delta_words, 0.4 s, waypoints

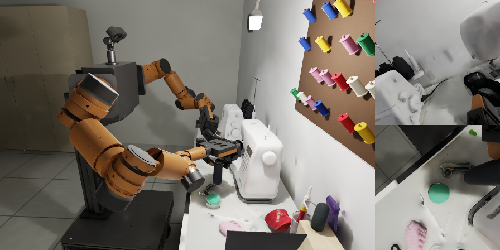R 150 561 976, -4 99 15, -100 -4 -6, 18, tips -95 -78 144, -98 -113 137, -70 -127 141, -37 -90 42, -19 -109 35. L 207 528 1279, 87 47 13, 25 -22 -94, 111, tips -95 60 160, -148 177 145, -124 198 142, -37 91 43, -19 109 34. Camera 715, 0 34 94, 100 0 0

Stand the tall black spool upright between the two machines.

R right 0 tipaway 0 close 3t500500500i500500501m500500501r500500499l500500500 L left 42 down 42 near 28 tipaway 7 cw 20 tipright 7 close 1t501500500i500500500m500500500r500500500l500500500
